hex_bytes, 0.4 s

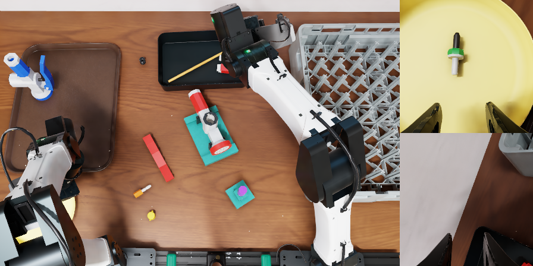R 145 698 522, 40 52 76, 34 68 -65, 24. L -381 840 140, -54 80 -26, -49 -5 87, 34. Camera 898, 0 94 34, 100 0 0

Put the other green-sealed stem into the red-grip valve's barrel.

800800800800800800BB97FF80480C7FC80080CA10
